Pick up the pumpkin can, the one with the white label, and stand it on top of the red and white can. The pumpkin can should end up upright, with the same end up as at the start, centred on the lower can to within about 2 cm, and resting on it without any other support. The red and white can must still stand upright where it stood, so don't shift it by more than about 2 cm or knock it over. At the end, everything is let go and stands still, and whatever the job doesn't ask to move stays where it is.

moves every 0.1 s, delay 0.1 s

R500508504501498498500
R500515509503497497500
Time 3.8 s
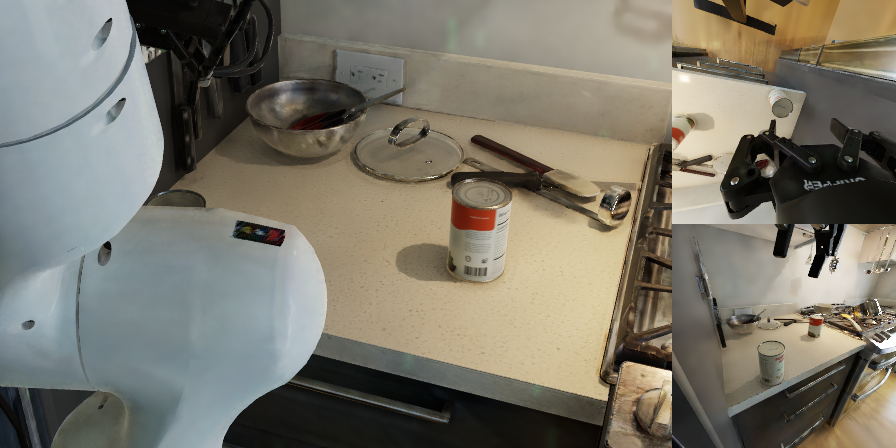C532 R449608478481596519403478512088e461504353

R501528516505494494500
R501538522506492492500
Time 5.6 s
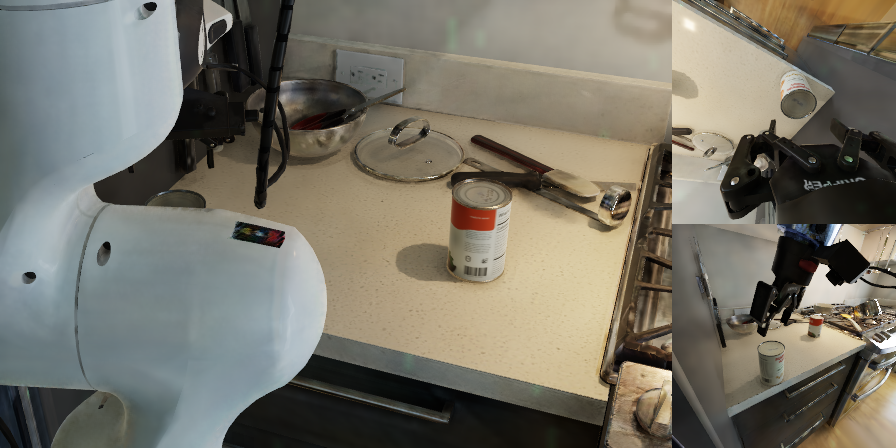C532 R450638493496594532401499488088e462506383

R501502505
R501500505
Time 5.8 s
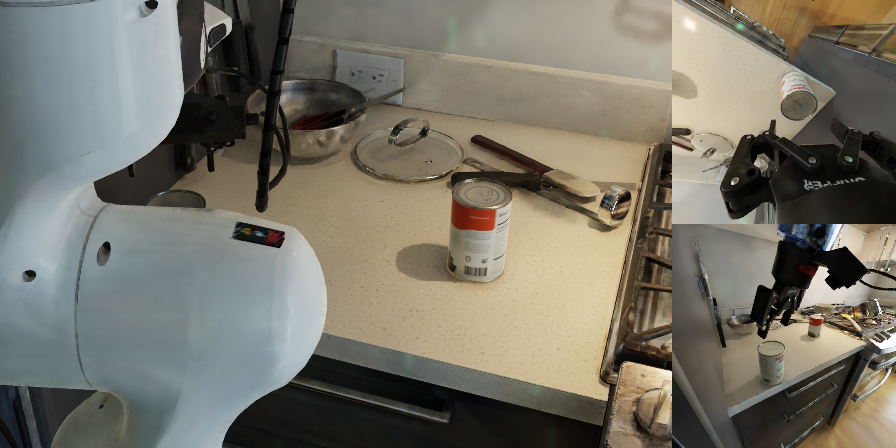C532 R450639493496595532401500488088e463507384

R501499505
R501499505
R501499505
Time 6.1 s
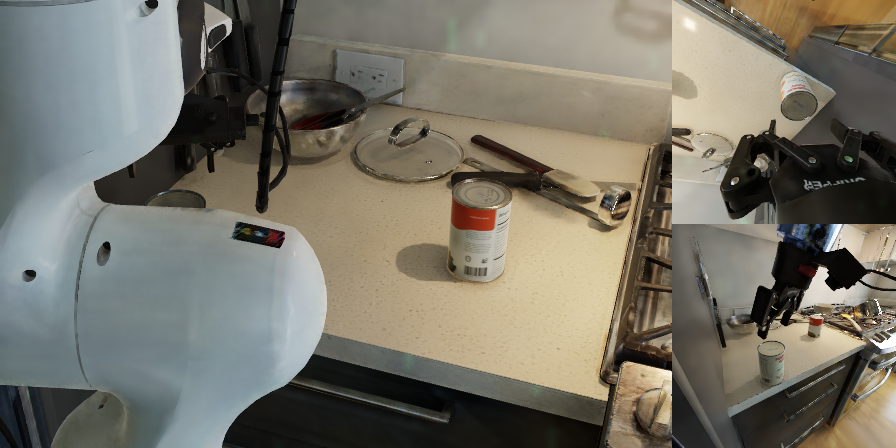C532 R450640493496595532401500488088e463507384

R500500504
R500500503
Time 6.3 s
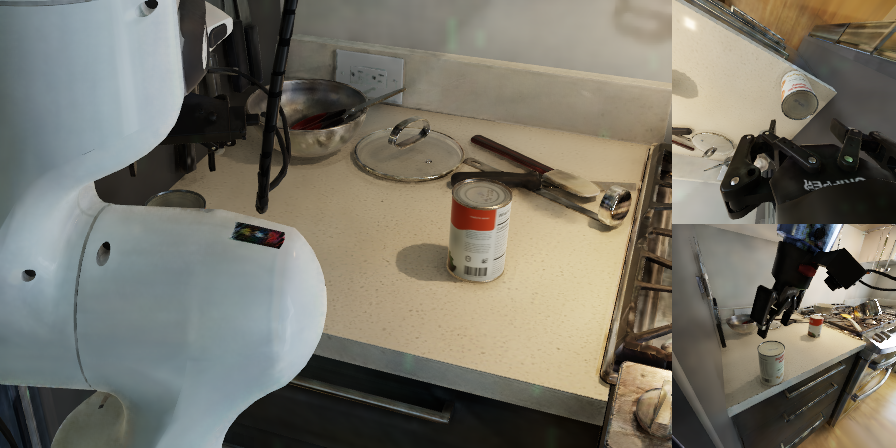C532 R451639493496594533401500488088e463507384

R499500502
hold
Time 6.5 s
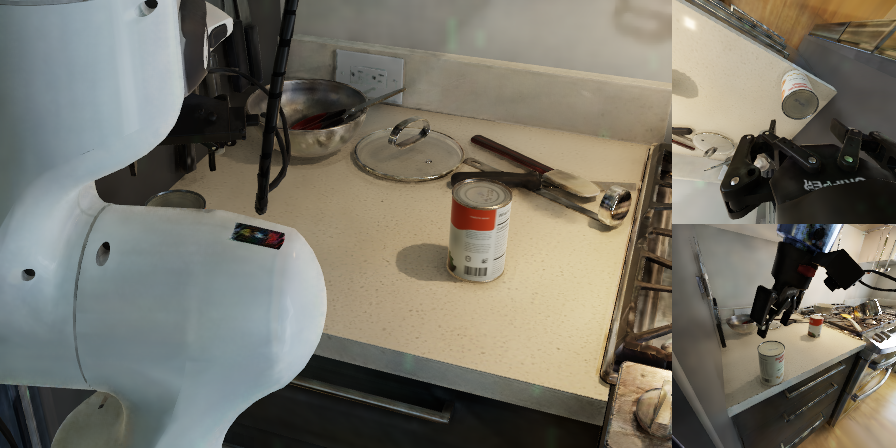C532 R451639493496594533401500489088e463507385

hold
hold
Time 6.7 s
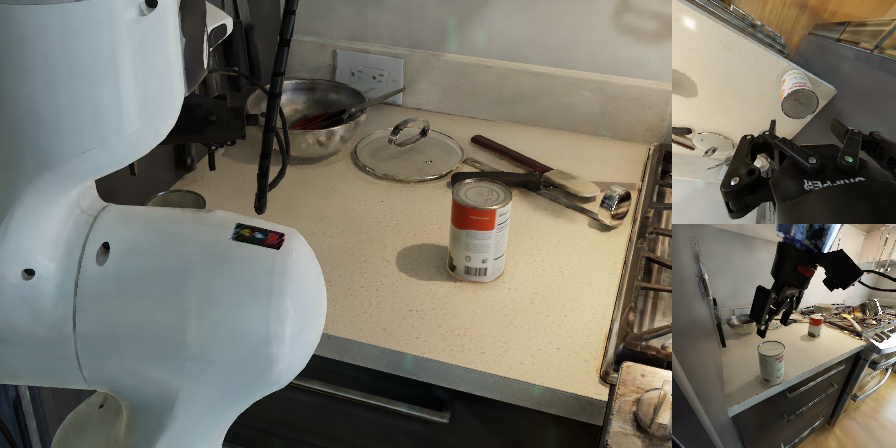C532 R451639494496594533401500489088e463507385

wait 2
R499510504
R498520508
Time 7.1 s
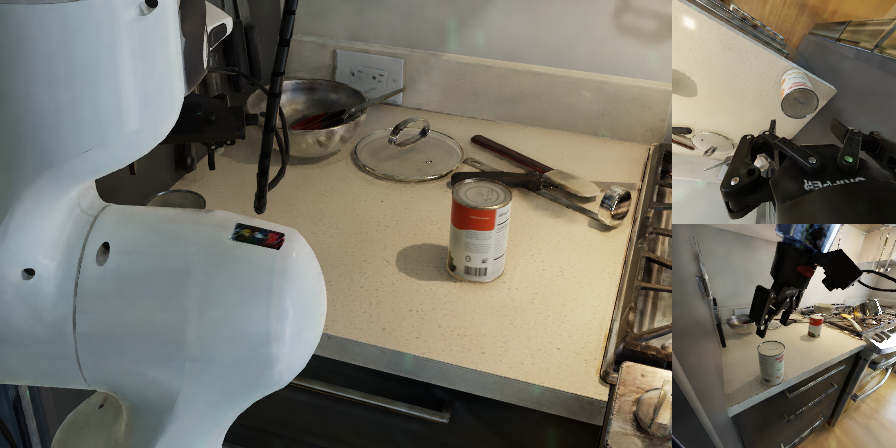C532 R451639494496594534401500489088e463507385

R498534508
R499545507
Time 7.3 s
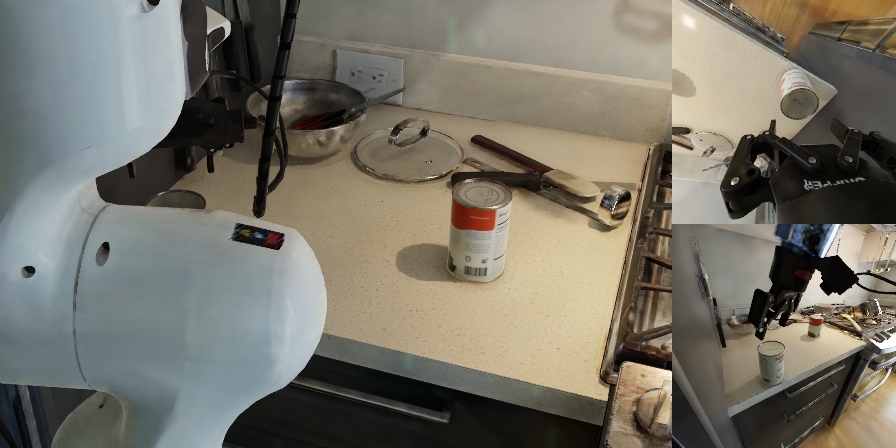C532 R450641494496594534401500489088e463507386

R500539506
R499538505
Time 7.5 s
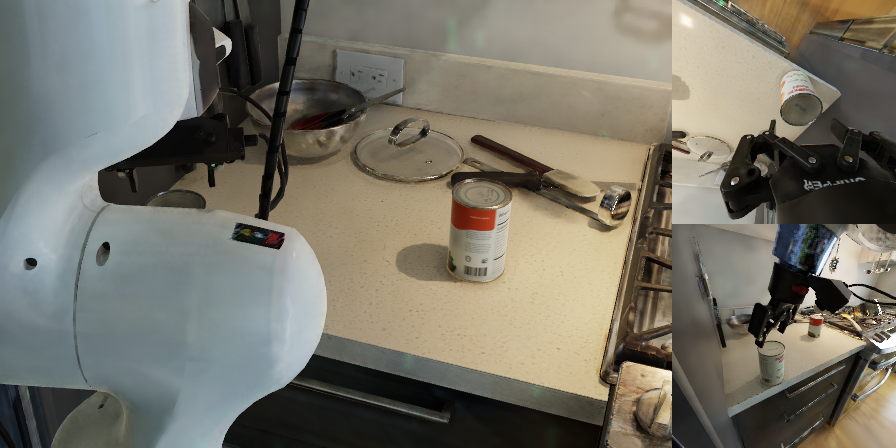C532 R450648495496594534401500489088e464510393

R498536505
R498530504
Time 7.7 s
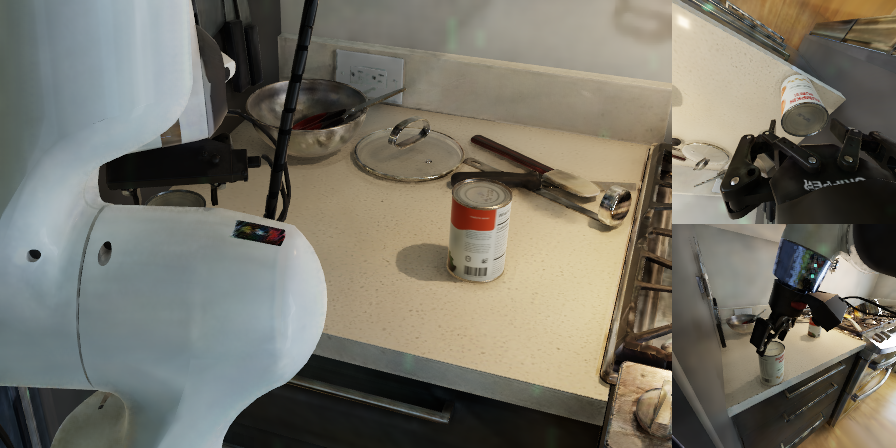C532 R450654495496594533401500489088e464512398

R499526503
R499518503
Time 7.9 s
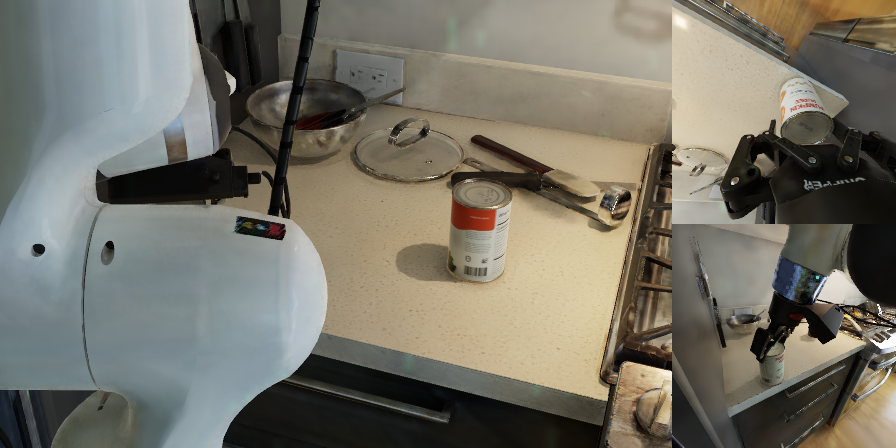C532 R450658495496594533401499489088e464515403

R500511503
R500504503501500499460
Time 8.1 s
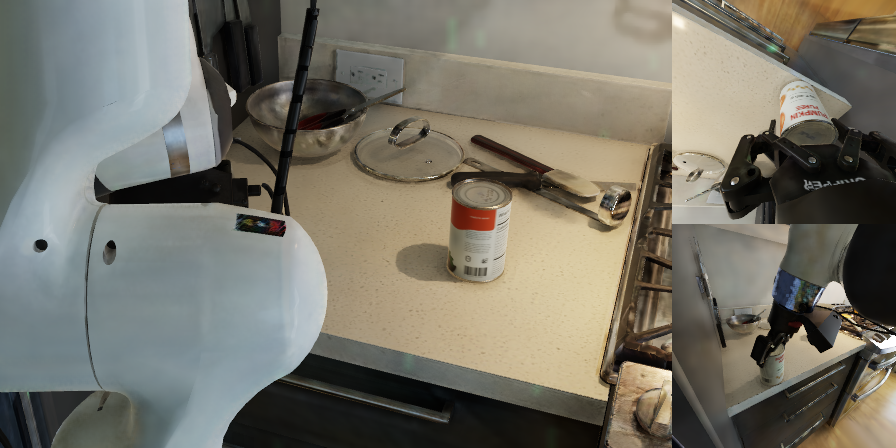C532 R450661495495594533401499489088e463516405

R501500503501500499460
R501499502501500499460
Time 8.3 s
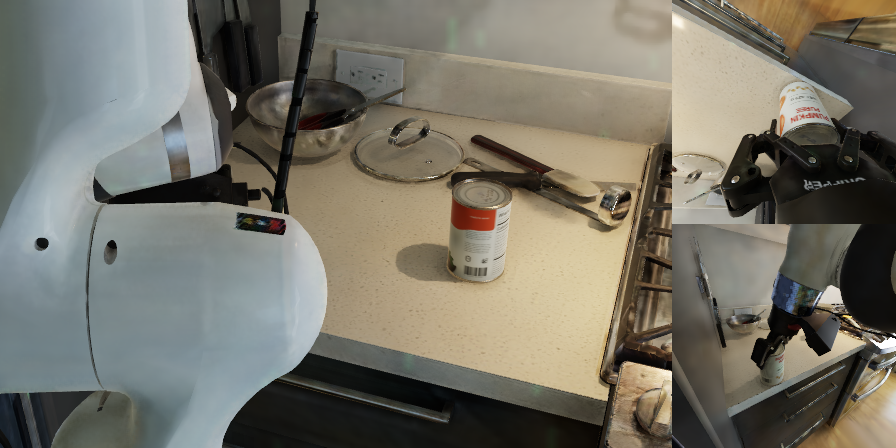C532 R450663496495594533401499489081e463517406

R501498501501500499460
R501498501501500499460
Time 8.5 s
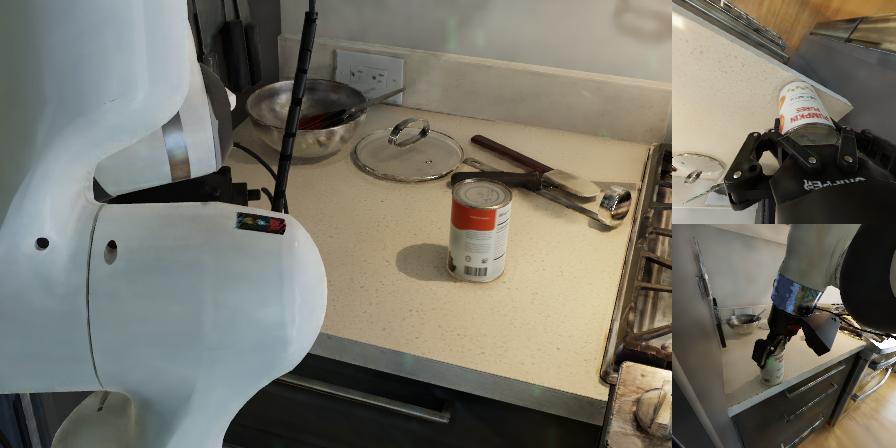C532 R450663496495594533401499489076e462517406

R501499501501500499460
R501499501
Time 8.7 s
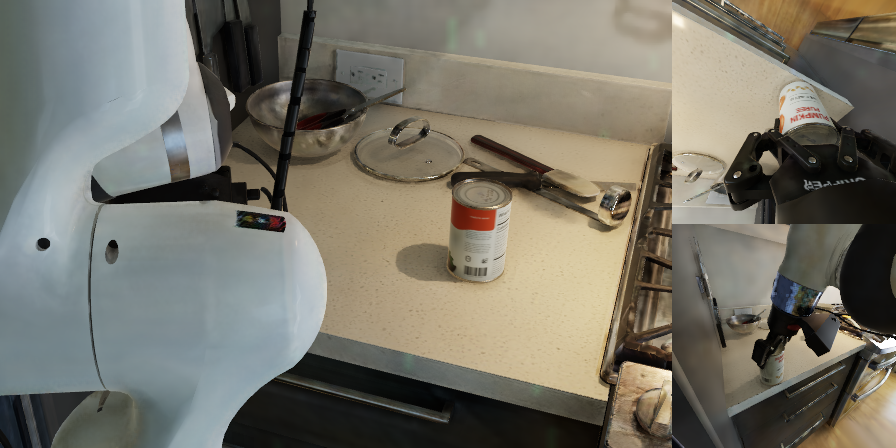C532 R450663496496594533401500489076e462517406

hold
hold
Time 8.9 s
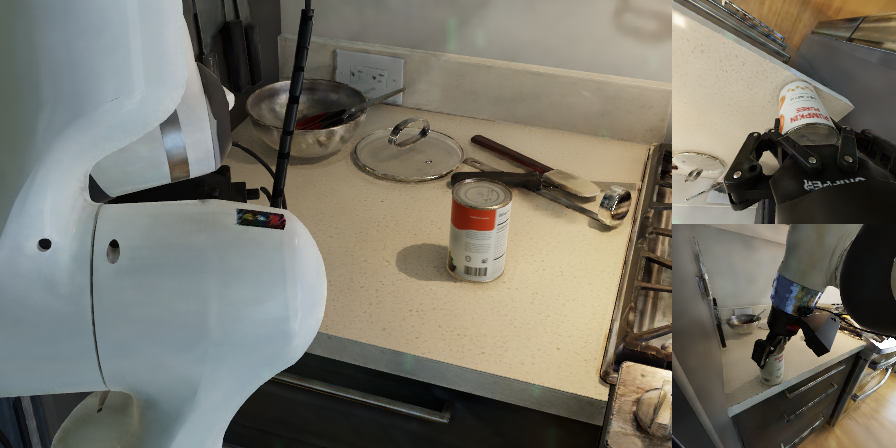C532 R450662496496594534401500489076e461517406

hold
R503491500
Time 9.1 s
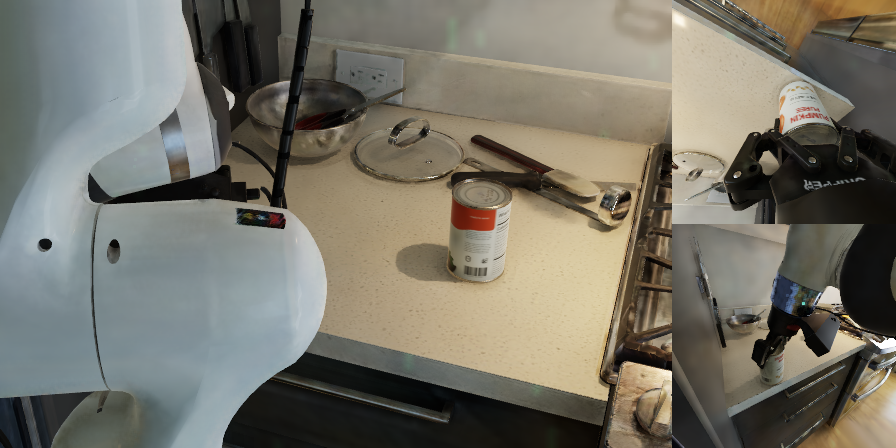C532 R450662496496594534401500489076e461517406

R504483500
R516467500
R527452501
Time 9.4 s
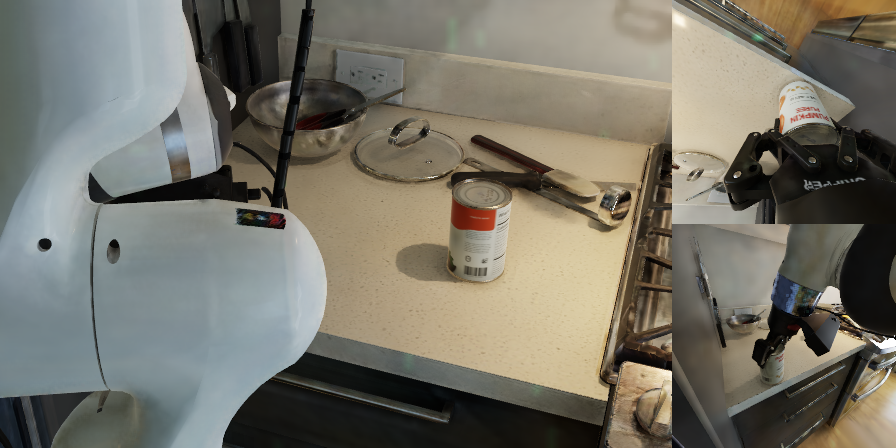C532 R450662496496594534401500489076e462517406

R545440500
R559434498
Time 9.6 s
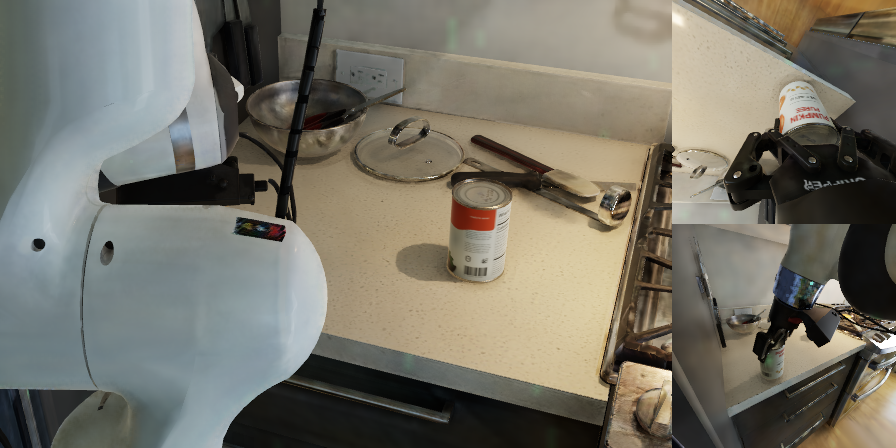C532 R453658498495594535401498490076e466515403

R559441493499498498490
R552452489498497497490
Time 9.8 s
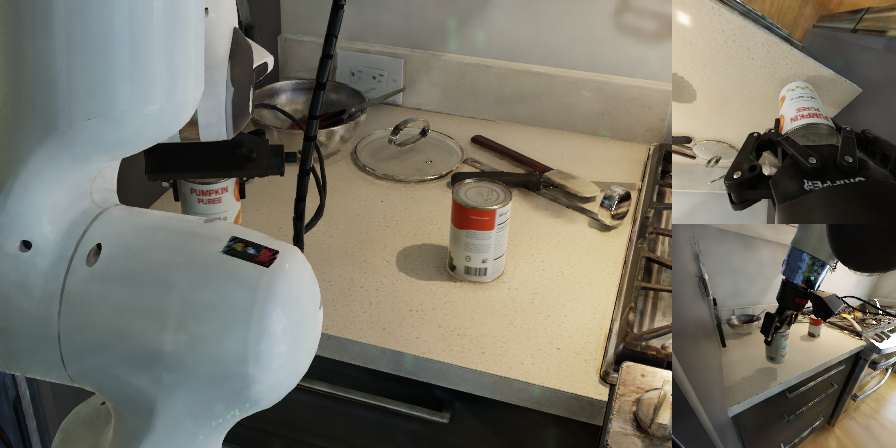C532 R460651500495593535400498491076e469513399

R542461487498497498490
R526472487498497499490
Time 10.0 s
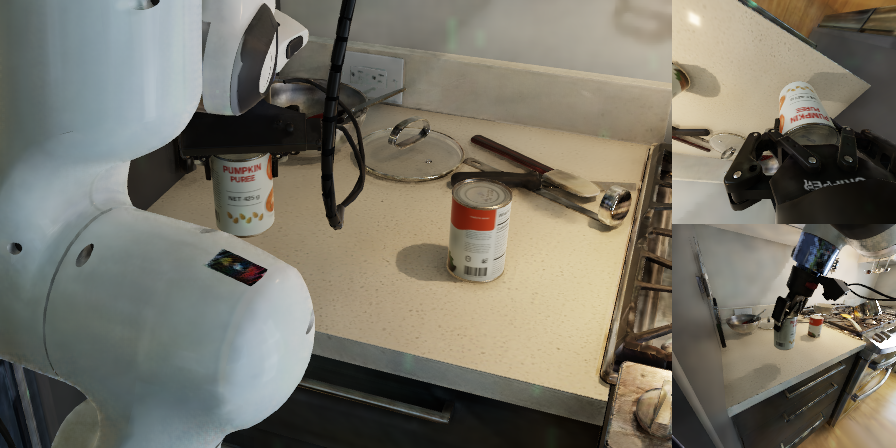C532 R472643500496593536400499492076e470510392

R525475489498497499490
R528474492498497500490
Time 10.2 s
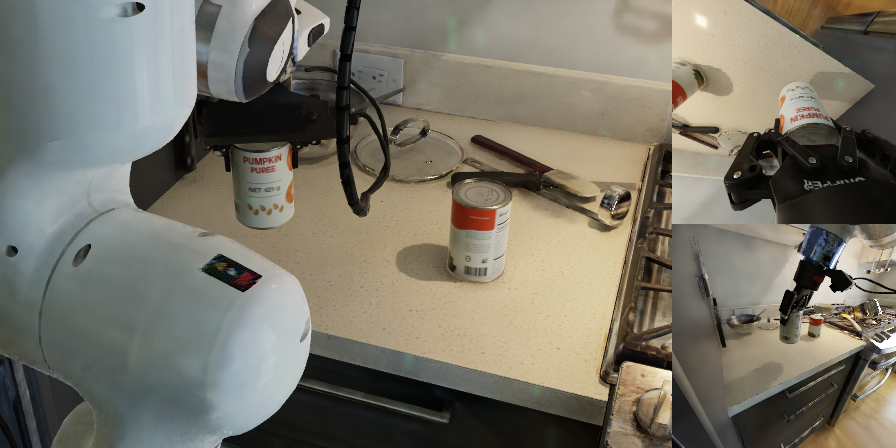C532 R477640499497593535400500492076e470508389

R535472494498497500490
R529474496499497500490
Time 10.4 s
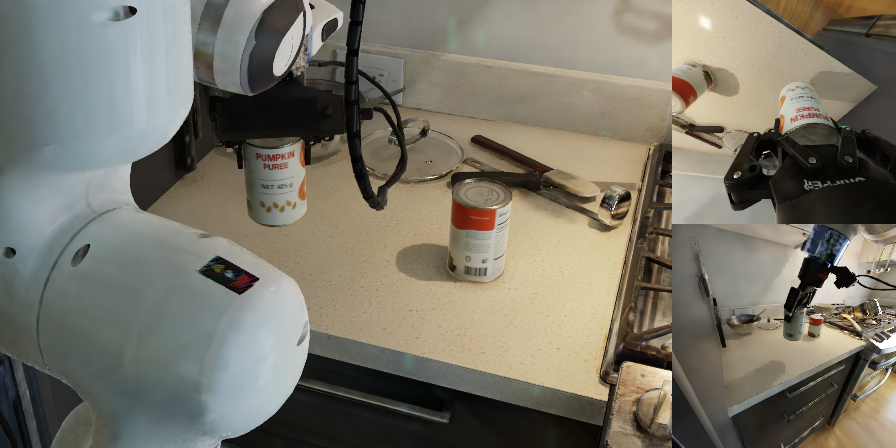C532 R480639498497594535400500491076e470508388

R532473498
R533474498499497501490
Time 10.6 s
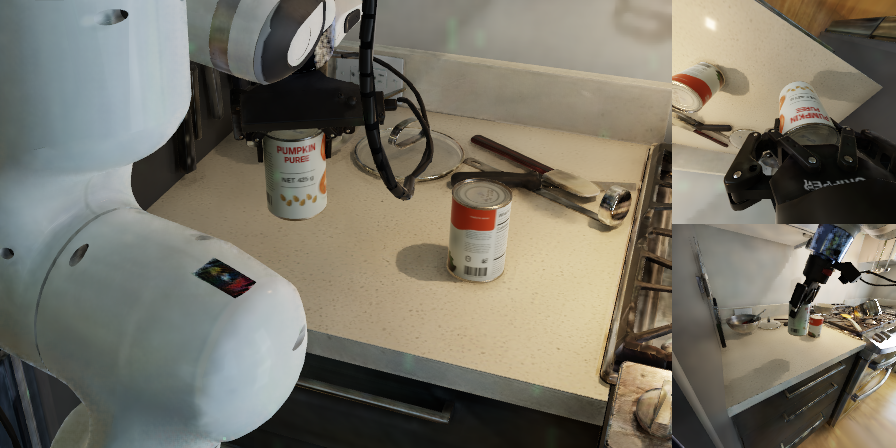C532 R488636498498594535400501491076e470507386

R537473499499497501490
R529475499499497501490
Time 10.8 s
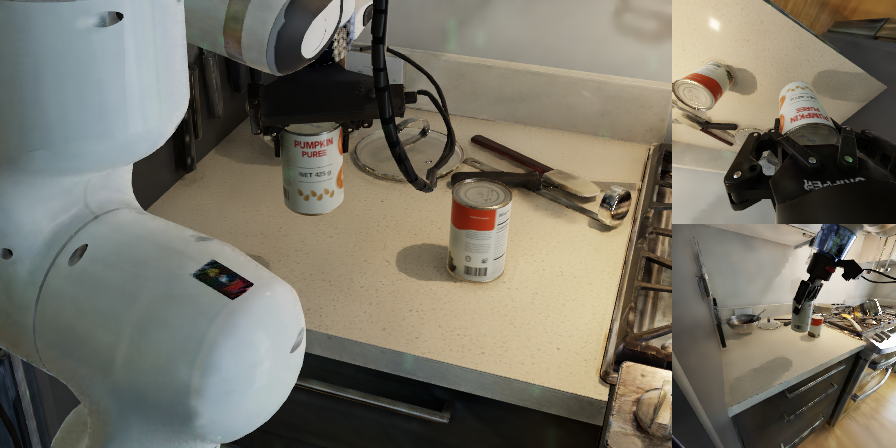C532 R493634498498594534400501491076e470507385

R531476500500497501490
R531476500500497502490
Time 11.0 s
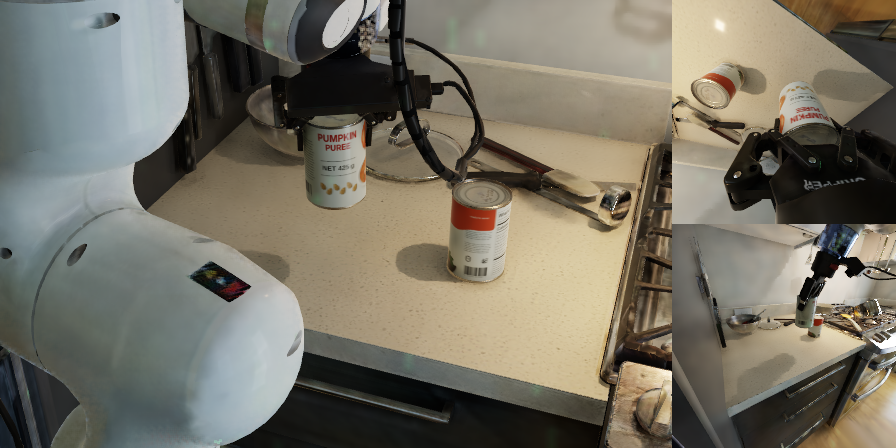C532 R498633498498594534400502491076e471507385

R536476500500497502490
R528478500500497502490
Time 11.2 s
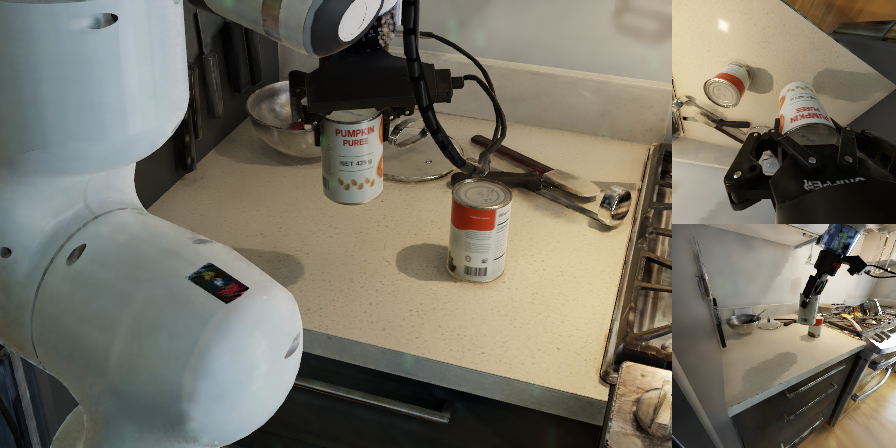C532 R503631498499594534400502491076e472507384

R530479502500497503490
R531481503500497503490
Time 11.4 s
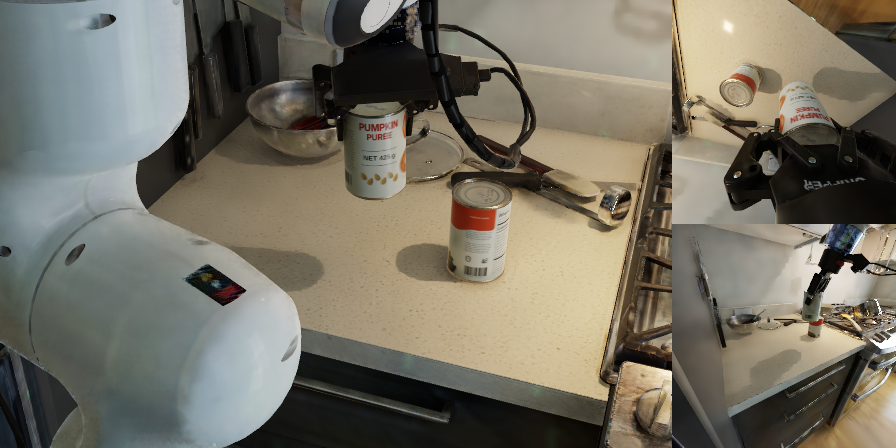C532 R511629497499594534400502491076e473507384

R536482504500497503490
R529485505500497503490
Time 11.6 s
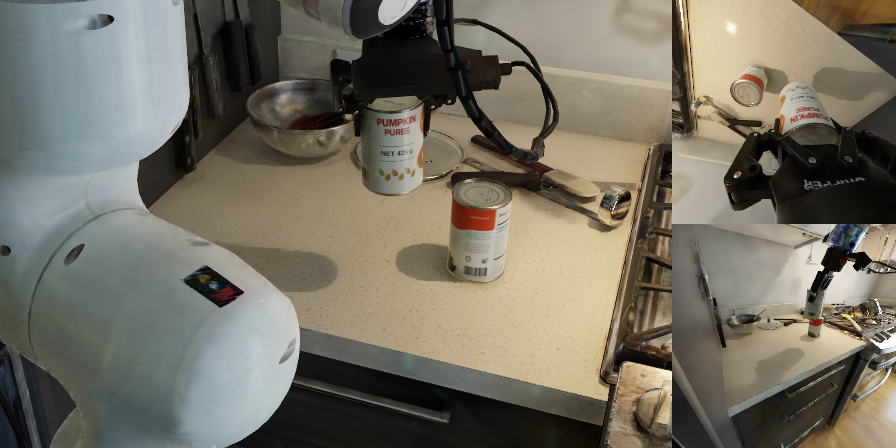C532 R517627497499594534400503491076e474507384

R531488507500497503490
R531491508500497503490
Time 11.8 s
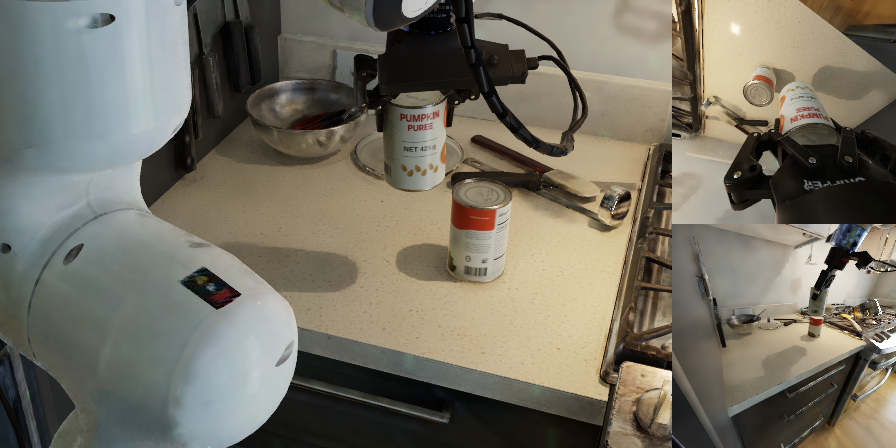C532 R522626496500594534400503492076e475507384

R532491508500496503490
R527492507500496503490
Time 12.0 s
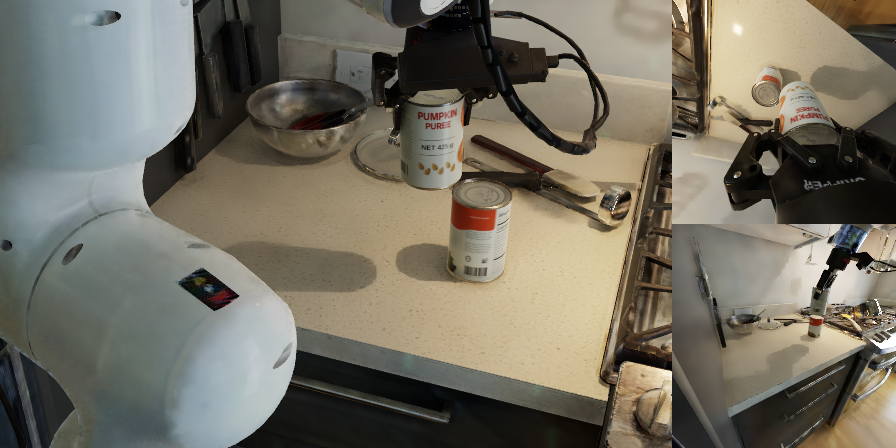C532 R528625496500594534400503492076e478508385

R523494507500496503490
R518495507500496503490
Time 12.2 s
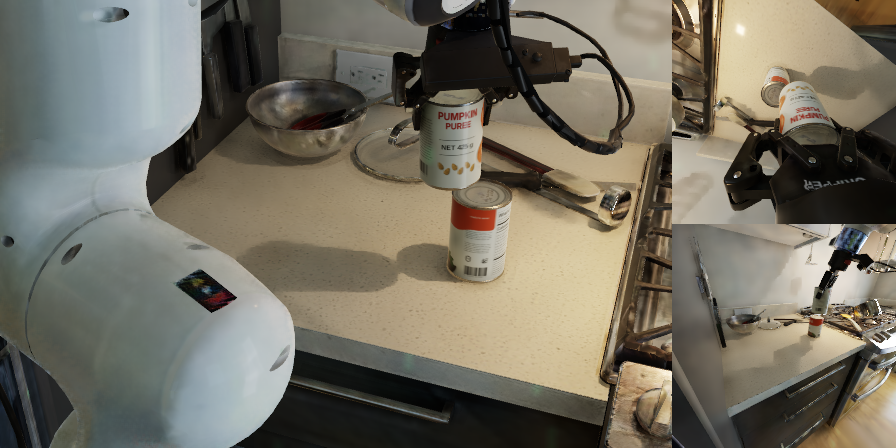C532 R533626496500594533400503492076e480509387

R513496507500496503490
R510495507501496503490
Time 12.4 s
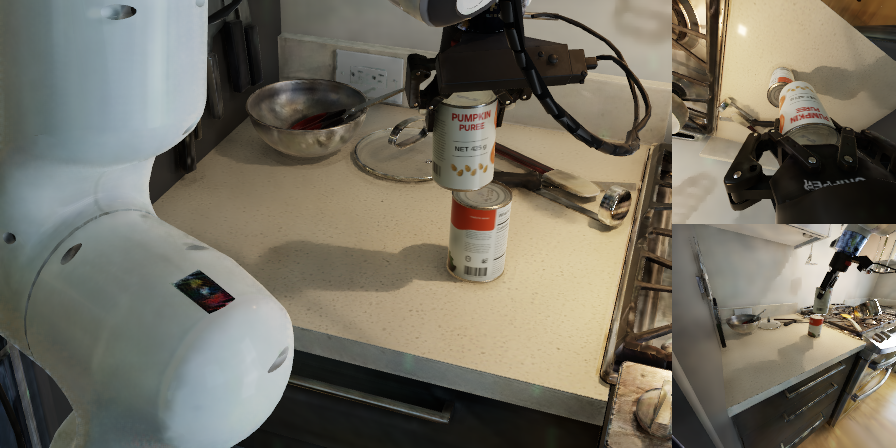C532 R536626497500594533400502492076e481510387

R508494506501496503490
R506493506501496503490
